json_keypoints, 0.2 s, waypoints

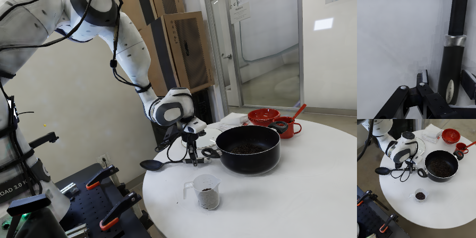R 538 61 17, -3 0 -100, 69 73 -2, 50. Camera 133 -522 474, 51 80 -32, 77 -59 -24
{"arm": {"points": [541.1, 61.3, 137.4, 514.0, 36.0, 18.0, 562.1, 86.9, 16.9]}}

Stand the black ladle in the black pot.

{"arm": {"points": [549.2, 61.4, 126.9, 538.9, 50.3, 7.0, 559.0, 71.5, 6.8]}}
